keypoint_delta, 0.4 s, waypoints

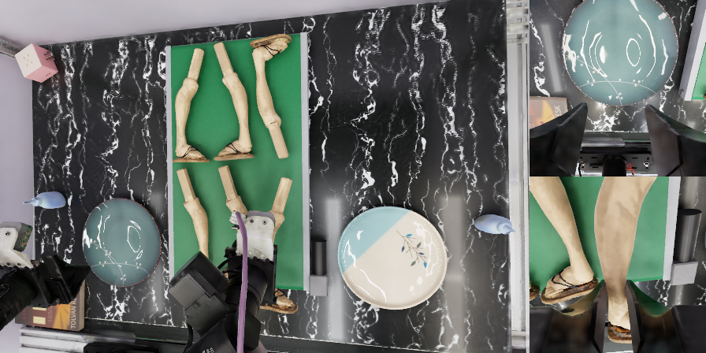R -124 586 -178, 4 96 28, 100 -1 -9, 20. L -493 525 -183, -2 92 40, 100 1 2, 62. Camera 705, -20 98 -1, 98 20 0

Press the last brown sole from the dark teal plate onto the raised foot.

R498513504529497504488496508 L501501500507498499498500500
